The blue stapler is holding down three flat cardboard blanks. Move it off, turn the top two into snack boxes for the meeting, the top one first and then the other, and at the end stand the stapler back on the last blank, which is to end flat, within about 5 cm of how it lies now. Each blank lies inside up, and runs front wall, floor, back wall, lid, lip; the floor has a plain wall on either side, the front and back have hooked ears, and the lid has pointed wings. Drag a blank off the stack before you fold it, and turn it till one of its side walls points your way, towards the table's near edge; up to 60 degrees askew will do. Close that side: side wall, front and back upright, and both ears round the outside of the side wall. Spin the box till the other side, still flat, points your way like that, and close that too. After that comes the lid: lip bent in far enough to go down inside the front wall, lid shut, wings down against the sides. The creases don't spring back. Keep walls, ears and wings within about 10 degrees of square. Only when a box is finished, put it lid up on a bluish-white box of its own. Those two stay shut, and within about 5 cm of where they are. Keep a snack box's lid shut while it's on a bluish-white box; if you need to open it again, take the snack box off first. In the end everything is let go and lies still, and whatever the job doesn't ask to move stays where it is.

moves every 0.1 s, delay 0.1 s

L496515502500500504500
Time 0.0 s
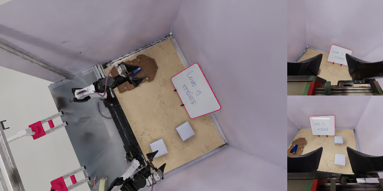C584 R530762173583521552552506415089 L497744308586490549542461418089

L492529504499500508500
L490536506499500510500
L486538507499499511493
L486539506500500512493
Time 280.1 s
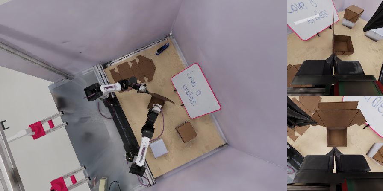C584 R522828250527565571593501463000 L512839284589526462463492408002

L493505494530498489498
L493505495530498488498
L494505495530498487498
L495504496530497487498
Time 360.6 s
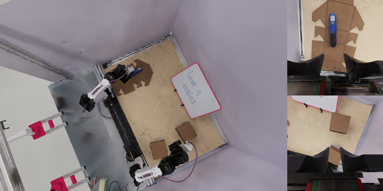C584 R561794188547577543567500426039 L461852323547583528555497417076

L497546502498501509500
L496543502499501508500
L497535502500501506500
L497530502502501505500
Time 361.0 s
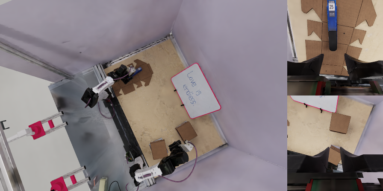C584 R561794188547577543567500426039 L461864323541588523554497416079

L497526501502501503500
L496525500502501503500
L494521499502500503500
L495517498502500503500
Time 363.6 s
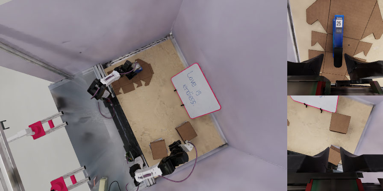C584 R561794188547577543567500426039 L469866334540588526555500416079

L478442486498499503500
L474446483497499504500
L476469483495499505500
L479489483494500506500
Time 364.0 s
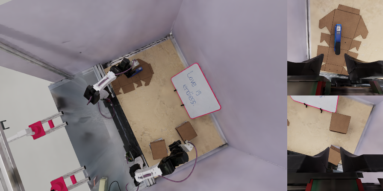C584 R561794188547577543567500426039 L469848334542586530556501417079

L484503486494501506500
L487506489495501505500
L491503493497500503500
L492502495498500502500
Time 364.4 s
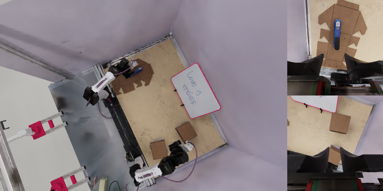C584 R561794188547577543567500426039 L465845331539588527556500417079

L494501496
L496501498
L498500498
hold
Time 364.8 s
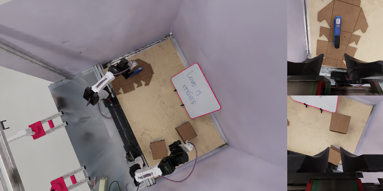C584 R561794188547577543567500426039 L464846330537589525556500417079

hold
hold
hold
L500502500
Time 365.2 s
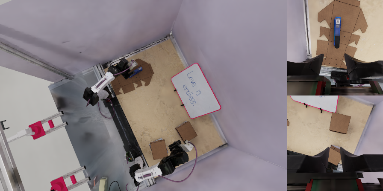C584 R561794188547577543567500426039 L464845330538589525556500417079

L500502500
L497515498496501506500
L495528496493502511500
L493543494490503516500
L490552492488503520500
L491541493491503517500
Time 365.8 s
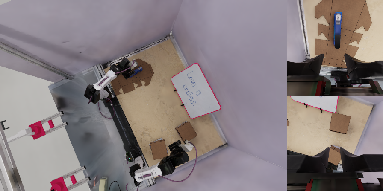C584 R561794188547577543567500426039 L462852330531593519555498417079

L493535495494503514500
L495530497496503512500
L495528497497503511500
L497528498498502509500
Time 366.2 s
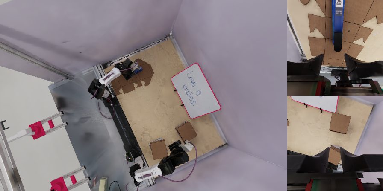C584 R561794188547577543567500426039 L460862328520598510554498416079

L498524499499502506500
L499519500501502503500
L500517501501502502500
L501515501501502502500
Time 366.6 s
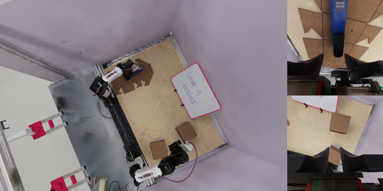C584 R561794188547577543567500426039 L460868327516599507553497415079

L501515501501502503500
L501513500501501503500
L500513499501501503500
L500513499501501503500
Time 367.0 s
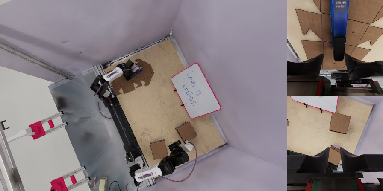C584 R561794188547577543567500426039 L460870328516598507553498415079

L499513499501501503500
L499511499500501503500
L499508499500501503500
L500506499500501503500
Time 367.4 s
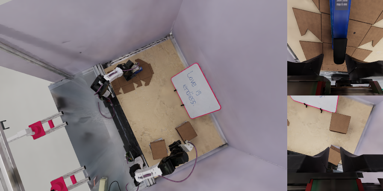C584 R561794188547577543567500426039 L460872328516598508553498415079

L500506499500501503500
L499506499500501503500
L499505499
L499503499
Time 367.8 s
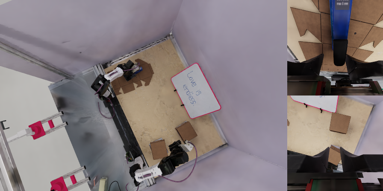C584 R561794188547577543567500426039 L460873328515599507552498415079

L500501500
hold
L499502499
hold
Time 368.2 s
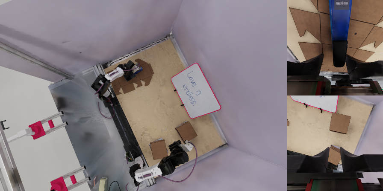C584 R561794188547577543567500426039 L460874328514599508552499415079

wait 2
L501507500
L501509500
L501509500
L501509500
L501509500
L501509500
L502508501
L503508502
L505508505500499500500
L508507508500498500500
L511506512500497500500
L514505516500496500500
L517503519501495498500
L519502521503495497500
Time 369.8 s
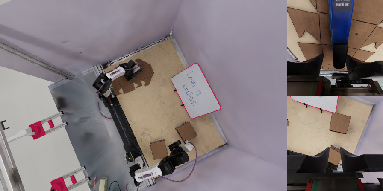C584 R561794188547577543567500426039 L460874328509599505553499415079

L520501523505496495500
L522500524506497494500
L523499526506498493500
L524499528507498493500
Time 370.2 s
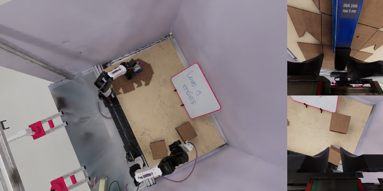C584 R561794188547577543567500426039 L460874328506600503556499417079

L525499528507498492500
L525500527507498491500
L525500527508499491500
L524500526508499491500
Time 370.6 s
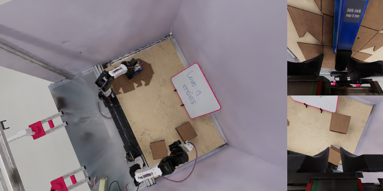C584 R561794188547577543567500426039 L461874329504600502557499418079

L524499526508499490500
L524499526508500490500
L524499526508500490500
L524499526508500490500
L500500500500500500500
hold
L501499500
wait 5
L501493493501498498500
L501486487502496497500
L501479480504494495500
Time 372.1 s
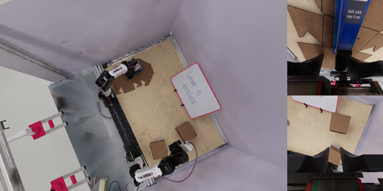C584 R561794188547577543567500426039 L461874329504600502558499418079

L500473475505492494500
L503474481507491491505
L505479487508490489505
L507487495510491487500
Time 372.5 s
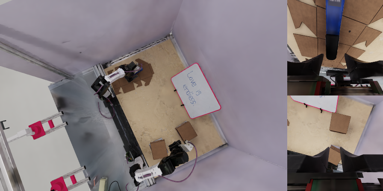C584 R561794188547577543567500426039 L462869323510599508560500420082

L511492502513493483500
L515493509517495479500
L519491515519497476500
L520489516516498481500
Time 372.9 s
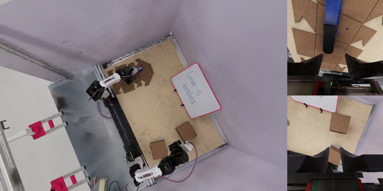C584 R561794188547577543567500426039 L461869320521596518564500423084

L522488518515498481500
L522489518514499482500
L518491515514499481500
L519488515515500480500
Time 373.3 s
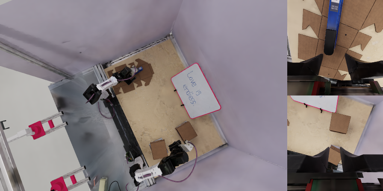C584 R561794188547577543567500426039 L464870323534589530565501424084

L521485517516500479500
L522484517515500480500
L519484515511500485500
L516484514508500488500
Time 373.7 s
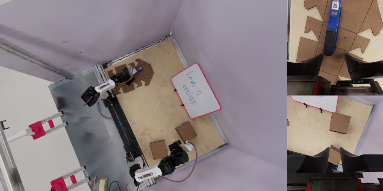C584 R561794188547577543567500426039 L466871324544581539565502424084

L514483512506500491500
L511486509504500492500
L508488507503500494500
L508489506503500494500
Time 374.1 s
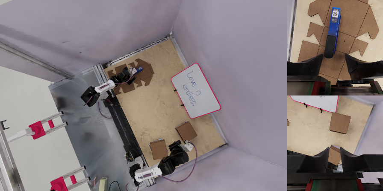C584 R561794188547577543567500426039 L468870326547577542565502424084

L506490506503500495500
L504492505502499496500
L502496503
hold
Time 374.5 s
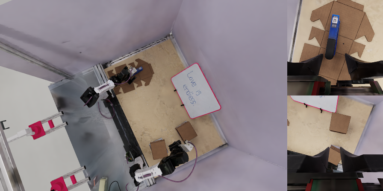C584 R561794188547577543567500426039 L470867327551574544564501423084

hold
hold
hold
L504506505501500499500
L509511510503501497500
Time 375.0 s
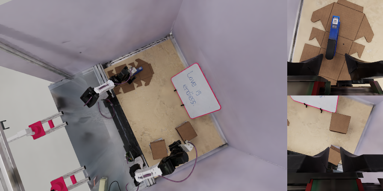C584 R561794188547577543567500426039 L470867327552573544565500424084

L512516514503501496500
L512520515504502495500
L512515514504502496500
L511511512505502496500
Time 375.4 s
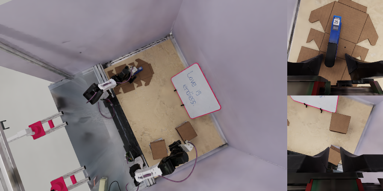C584 R561794188547577543567500426039 L472872330553572544565499424084

L507511507503502498500
L503514502
L500515500
L499515499498501503500
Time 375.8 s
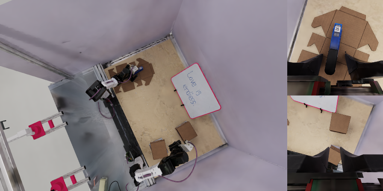C584 R561794188547577543567500426039 L476872335558565549565500424084

L498516499497500505500
L499516500496499505500
L500516502495497506500
L501516503495496506500
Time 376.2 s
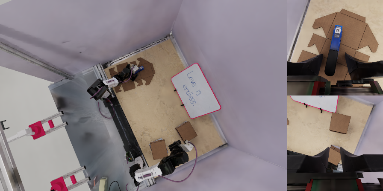C584 R561794188547577543567500426039 L478872337559563550565500424084

L498516500495497507500
L498516499495497506500
L498516498494497506500
L499516499494496506500
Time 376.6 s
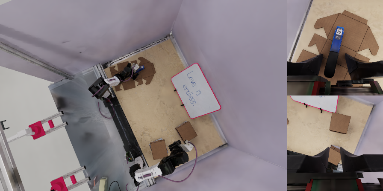C584 R561794188547577543567500426039 L480872339558563552567500425084

L500516499494496506500
L500517499495496506500
L498517497495497507500
L496517495495498506500
